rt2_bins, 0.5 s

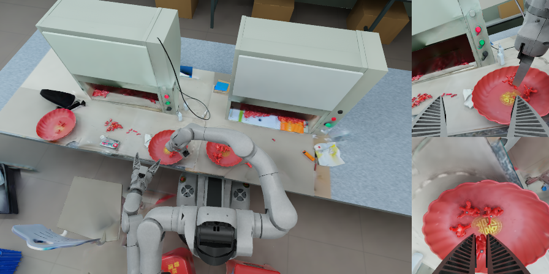R 473 283 75, 30 30 -91, -75 66 -3, 17. L 361 391 147, 92 3 -38, -10 -95 -30, 119. Camera -118 33 1321, 48 3 -88, 8 -100 0

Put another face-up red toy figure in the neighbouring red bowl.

0 132 141 111 128 128 128 223 128 128 128 128 128 128 3
